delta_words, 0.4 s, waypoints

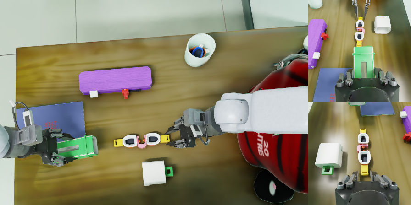R 42 1212 241, -53 85 -4, -7 0 100, 33. L -229 1146 198, 52 85 7, 15 -1 -99, 56. Camera 1229, 0 96 28, 100 0 0

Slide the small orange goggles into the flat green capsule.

R left 6 down 4 away 2 tipaway 0 open 1 L right 0 tipaway 0 close 41
